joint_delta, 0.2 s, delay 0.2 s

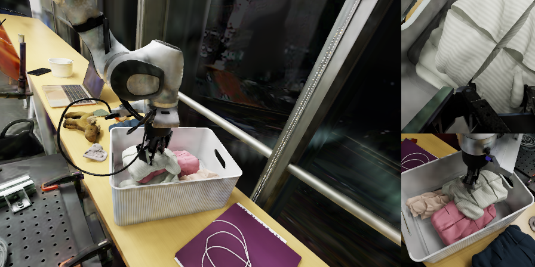R joints 12 18 -10 -129 3 147 62, 538 22 134, 0 -1 -100, 88 47 -1, 46. Camera 292 -411 548, 60 63 -49, 78 -58 21

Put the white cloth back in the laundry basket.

R492520510492514527476461
